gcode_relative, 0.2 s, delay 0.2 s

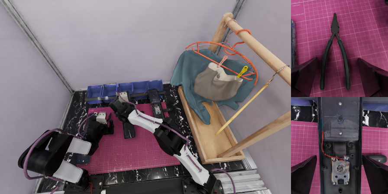R 429 131 72, 80 12 -59, 19 -98 6, 86. L 333 258 21, 88 -6 -48, -6 -100 0, 78. Camera -45 -30 817, 62 3 -78, 3 -100 -2

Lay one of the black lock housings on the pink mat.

T1 G91 G1 X-0.2 Y0.1 Z-1.3 A-0.3 B-0.1 C0.1 S86.4
T2 G91 G1 X-0.5 Y-0.3 Z-0.3 A0.0 B0.0 C0.0 S77.2
